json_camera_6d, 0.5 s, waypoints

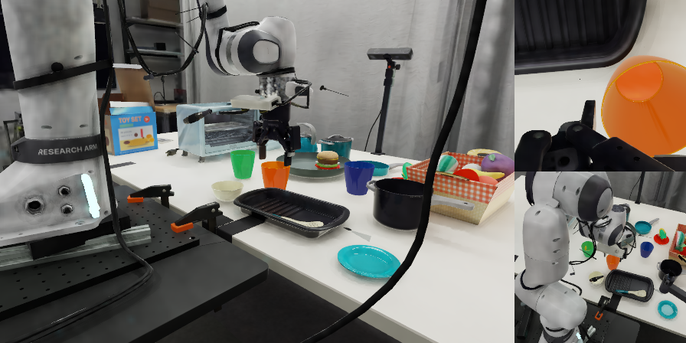R 46 -23 842, -1 96 28, -68 -21 70, 88. Camera 296, 0 -96 -28
{"arm": {"position": [0.046, -0.023, 0.842], "rotation": [-0.730, 0.182, -0.659, -0.683, -0.210, 0.699], "gripper": 0.088}}

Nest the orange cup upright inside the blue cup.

{"arm": {"position": [0.048, -0.008, 0.848], "rotation": [-0.730, 0.184, -0.658, -0.684, -0.205, 0.701], "gripper": 0.088}}
